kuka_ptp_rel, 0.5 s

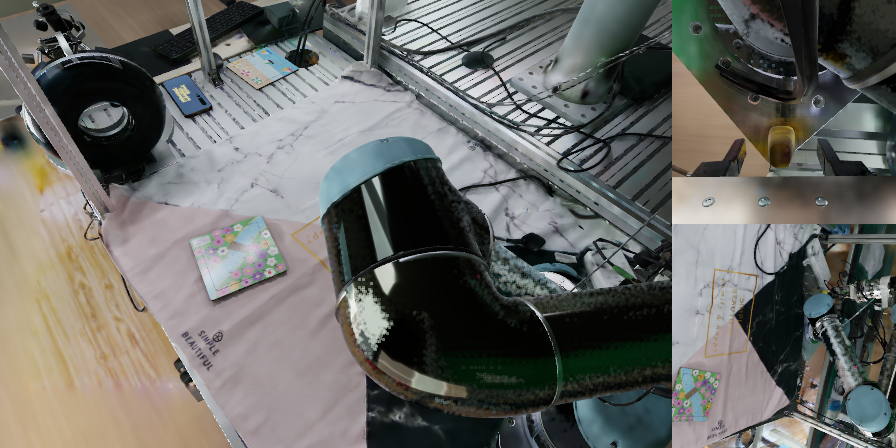R joints -119 -135 139 -82 -97 -211, 0 -135 48, -3 25 -97, 100 6 -2, 61. Camera 128 376 696, 46 -39 -80, -63 -78 3

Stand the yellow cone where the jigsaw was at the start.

PTP_REL {A1 0.44, A2 0.13, A3 -0.15, A4 0.11, A5 -0.16, A6 0.40}
GRIP(57.6)
